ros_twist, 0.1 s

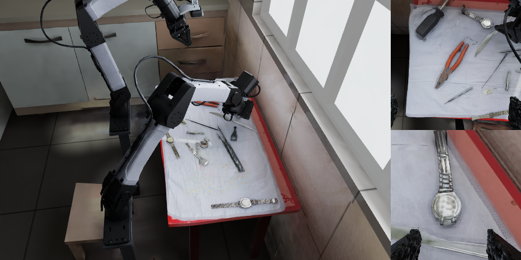R 469 134 56, 33 54 -78, 85 -52 0, 56. L 280 277 313, 48 0 -88, 2 -100 1, 94. Camera 149 -784 884, 11 71 -70, 99 -15 1

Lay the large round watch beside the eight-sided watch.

right_twist: {linear: {x: 0.000, y: -0.005, z: -0.001}, angular: {x: 0.00, y: 0.00, z: 0.00}}
right_gripper: {position: 0.057}
left_twist: {linear: {x: 0.000, y: 0.000, z: 0.000}, angular: {x: 0.00, y: 0.00, z: 0.00}}
left_gripper: {position: 0.094}
